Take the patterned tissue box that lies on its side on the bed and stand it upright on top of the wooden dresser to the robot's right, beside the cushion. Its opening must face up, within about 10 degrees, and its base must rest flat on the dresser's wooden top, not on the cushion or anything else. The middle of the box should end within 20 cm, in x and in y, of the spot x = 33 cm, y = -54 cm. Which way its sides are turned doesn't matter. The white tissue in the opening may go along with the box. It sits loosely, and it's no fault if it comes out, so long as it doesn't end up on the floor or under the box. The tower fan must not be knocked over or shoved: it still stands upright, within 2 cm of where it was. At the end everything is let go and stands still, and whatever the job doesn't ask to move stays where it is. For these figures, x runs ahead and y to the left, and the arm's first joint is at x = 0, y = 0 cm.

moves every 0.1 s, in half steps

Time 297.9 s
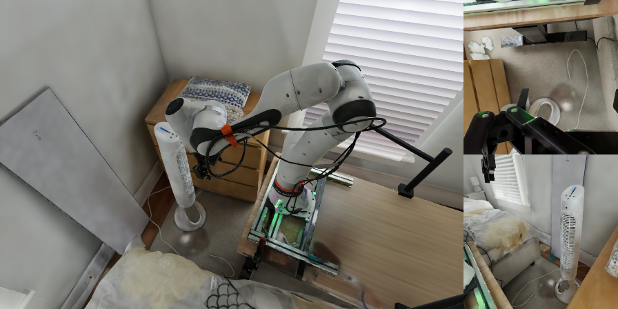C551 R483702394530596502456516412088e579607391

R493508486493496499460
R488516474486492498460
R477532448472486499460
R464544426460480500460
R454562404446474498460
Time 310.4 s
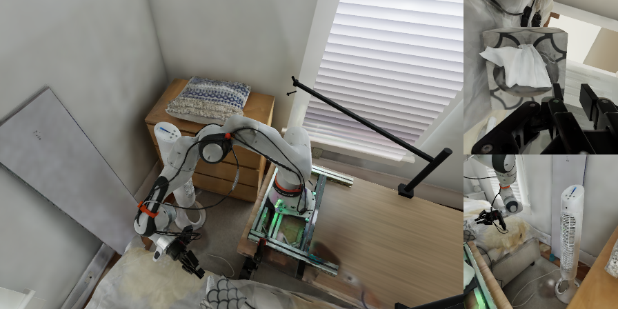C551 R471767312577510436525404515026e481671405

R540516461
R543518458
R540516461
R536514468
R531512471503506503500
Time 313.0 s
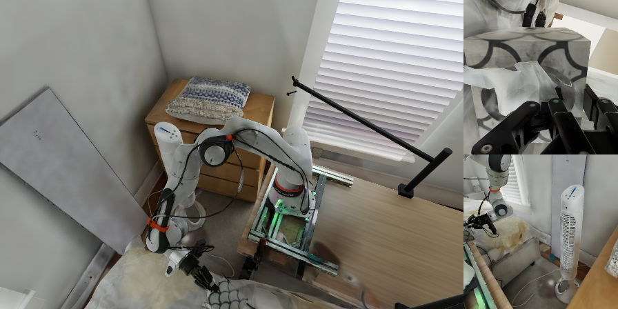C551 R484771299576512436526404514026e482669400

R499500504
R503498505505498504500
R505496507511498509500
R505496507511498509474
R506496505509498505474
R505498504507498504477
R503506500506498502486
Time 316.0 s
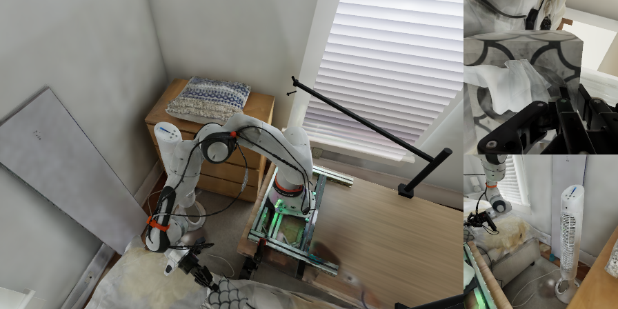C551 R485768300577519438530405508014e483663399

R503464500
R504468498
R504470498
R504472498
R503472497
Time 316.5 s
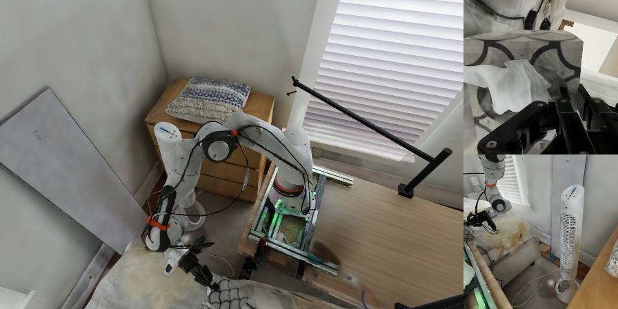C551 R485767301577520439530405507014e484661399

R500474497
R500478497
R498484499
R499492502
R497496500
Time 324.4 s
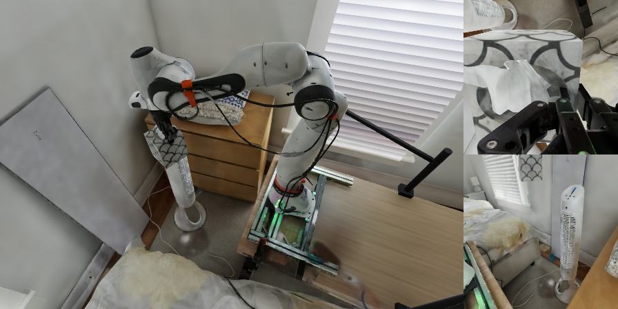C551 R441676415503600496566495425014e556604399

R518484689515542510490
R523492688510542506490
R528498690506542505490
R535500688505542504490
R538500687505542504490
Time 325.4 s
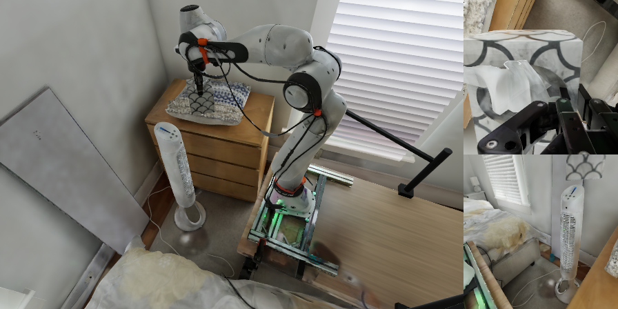C551 R466673483501600500515500401014e558604406

R586536666503542503490
R597546657504540501490
R605552651504538501490
R614562640503534500490
R619572634503532500490
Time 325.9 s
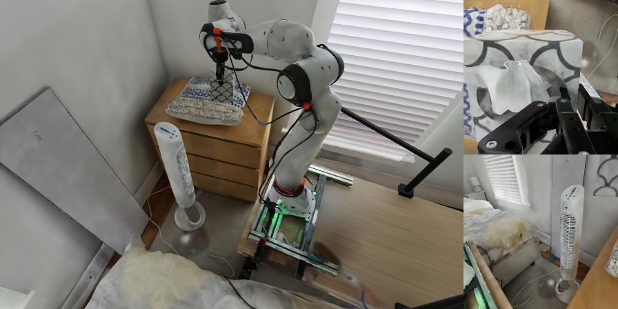C551 R489679510501600500488500401014e557605412

R623582627503528500490
R627592622504522501490
R625604615504516501490
R623614611504512501490
R617628603503508500490
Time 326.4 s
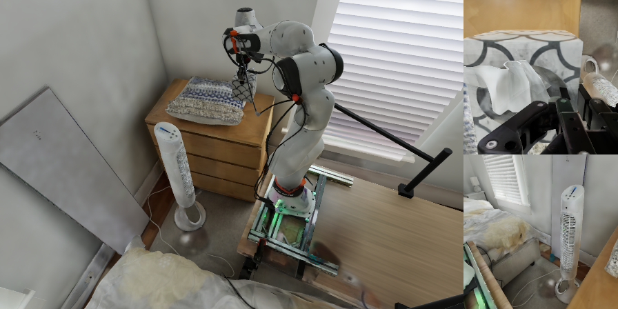C551 R516695530501600500471501404014e556606420

R608640598503506500490
R594658590
R581670584
R560668571
R545662561502496504490
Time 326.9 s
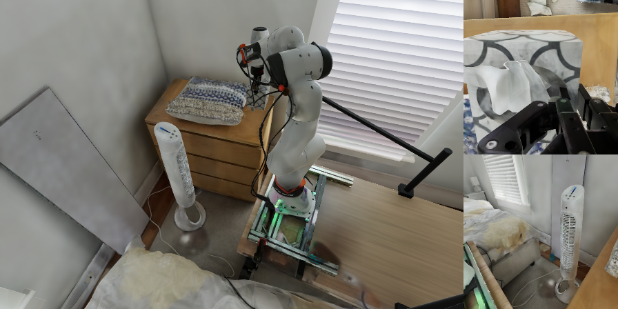C551 R535721544503600500468501405014e552611433

R527636548502496504490
R517614539503496505490
R508584531503496505490
R502562525503496505490
R497540521503496505490
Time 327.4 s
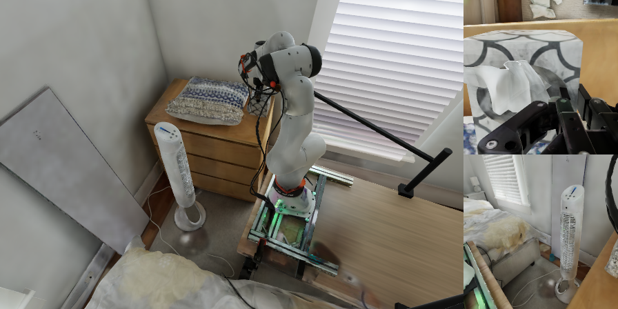C551 R539738547503600500468501405014e548616443

R494526519503496505490
R494518519505496507490
R493516517505498507490
R493516517503498505490
R494516516503498505490
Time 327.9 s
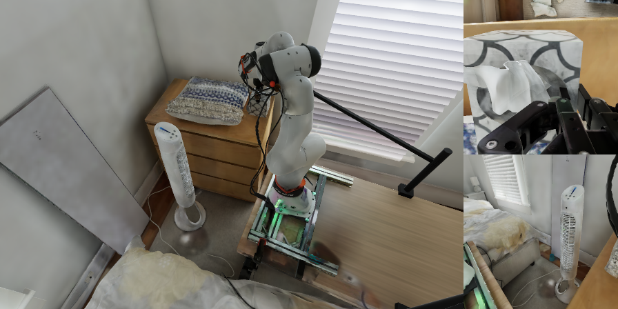C551 R539739548502600501469501405014e547616444

R497516513
R496512510
R498508506
R497502503
hold
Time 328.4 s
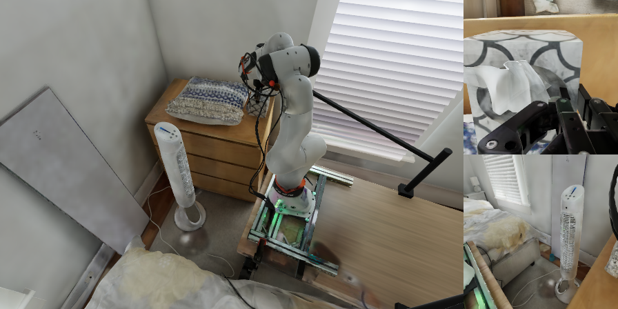C551 R539741550501600501470502405014e547617445

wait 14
R498504499
R496508499500498500490
R493512499
R492516501
R489522501500496500490
R490524502
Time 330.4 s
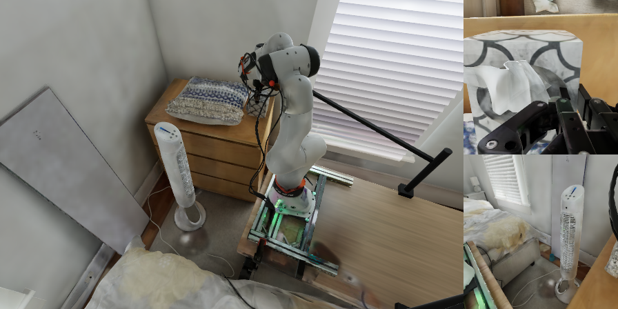C551 R538741550501600501470501405014e547618446

R489526504
R489528506502494501490
R491528508
R493528508
R496530507
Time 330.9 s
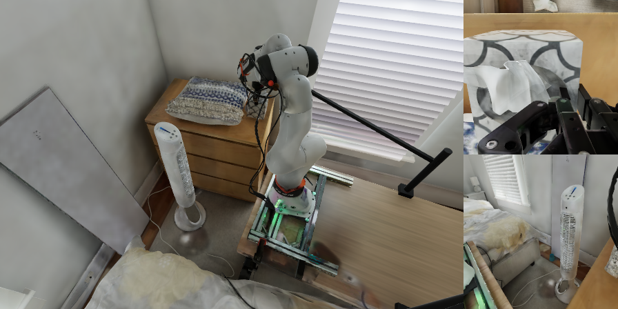C551 R537744549501600501472501404014e546619447

R496528507
R496528507
R496530507
R496528507
R498528506
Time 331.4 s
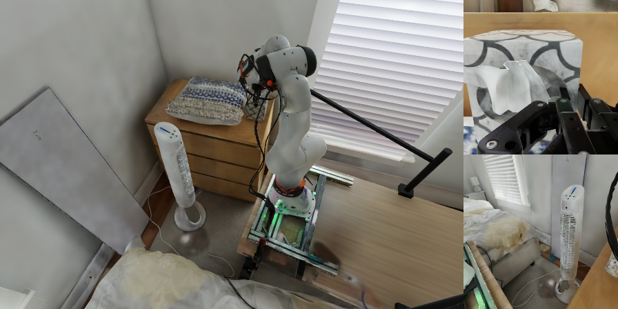C551 R537747549501600501472501404014e546620448

R498528506
R498526506
R498528506
R496530507
R496528507
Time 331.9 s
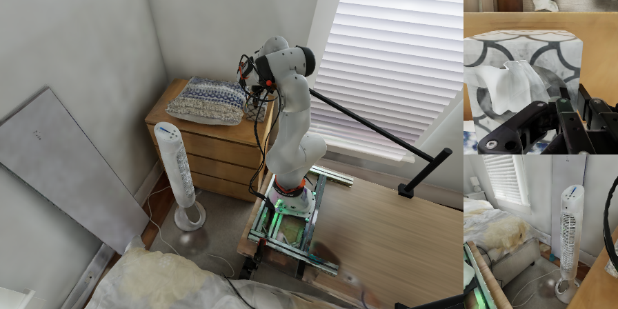C551 R537750549501600501472501404014e545621450

R498530506
R500500500500500500490
R500500500
hold
hold
R500500500500500500514
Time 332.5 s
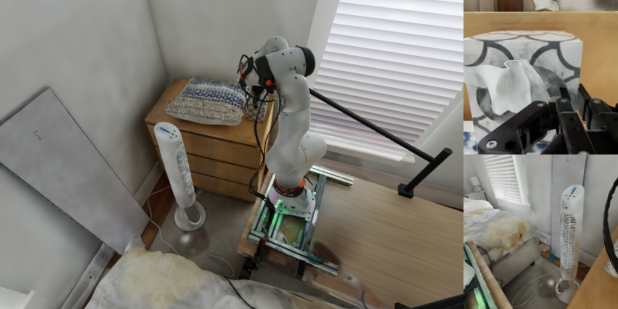C551 R537750550500600501472501404014e545621450

R500500500500500500511
R500500500500500500511
hold
hold
hold
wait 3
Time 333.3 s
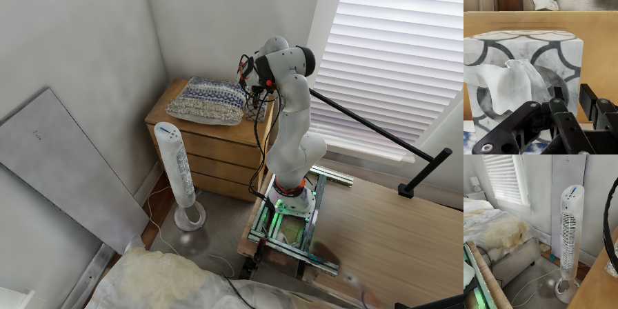C551 R537750550500600501472501404025e545621450

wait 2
R500492500
R500484500
R500464500
R501448498
R504424495
R505404494
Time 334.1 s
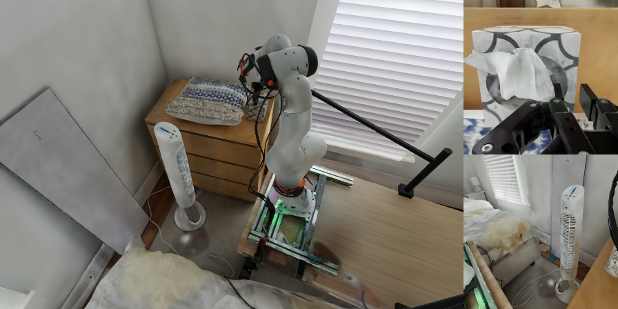C551 R536743551499600502473502404025e547618447

R508390494497502497540
R509382492497502497540
R509390492498502496540
R509402492498502496540
R509430492497502495540
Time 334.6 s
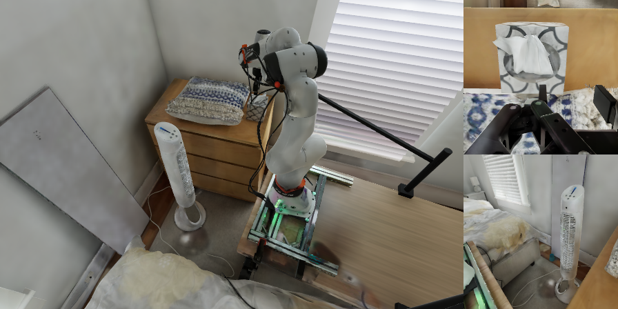C551 R536723551498600503473502404058e551613439

R509450492497502495534
R508476494497504495525
R508492494497504495516
R508500497497502495508
R508502497497502495500
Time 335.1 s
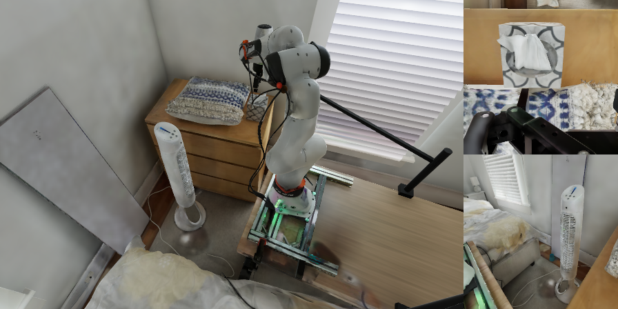C551 R536718550498600503473502404088e552612436

R508502497497502495500
R508502497497502495500
R504502498
hold
hold
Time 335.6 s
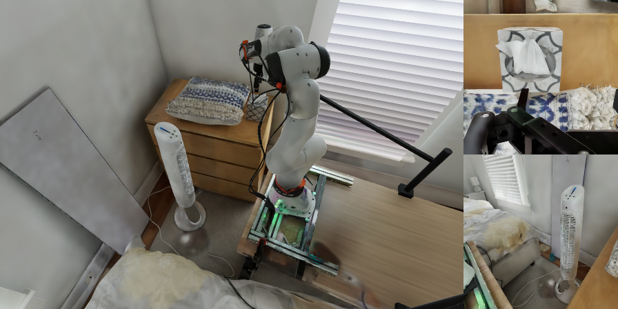C551 R537718549500600501472501404088e552612436

R497502503
R500502503
R502504504
R502504504
R500504503
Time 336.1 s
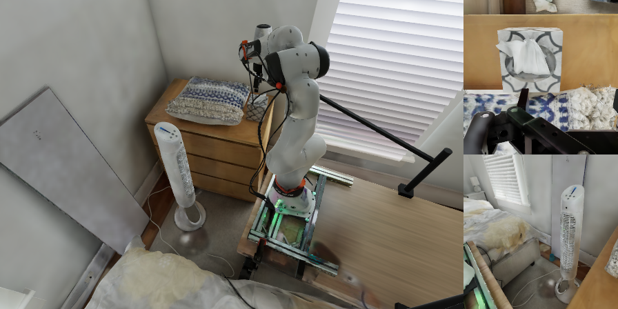C551 R537718549501600501472501404088e551612436

hold
hold
hold
hold
hold
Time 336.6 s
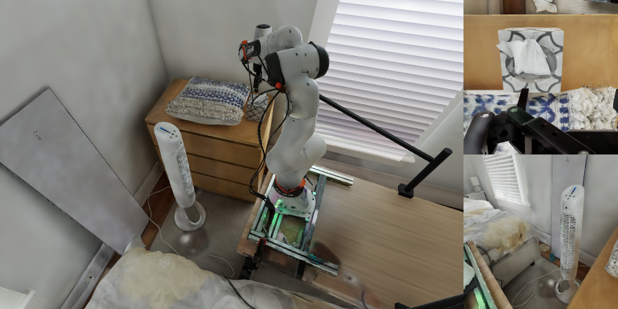C551 R537718550501600501472501404088e551612437

hold
hold
hold
hold
hold
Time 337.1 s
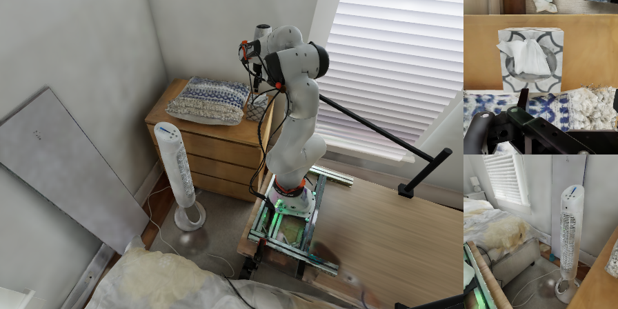C551 R537718550501600501472501404088e551612437

hold
hold
hold
hold
hold
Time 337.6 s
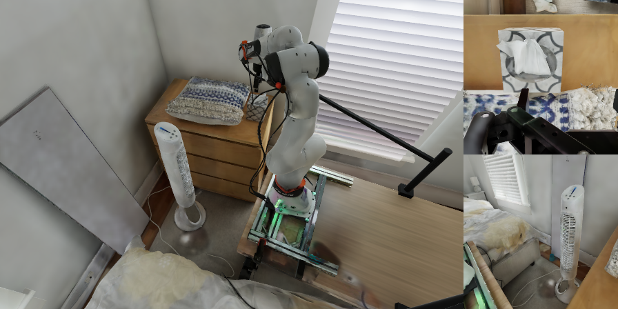C551 R537718550501600501472501404088e551612437

done
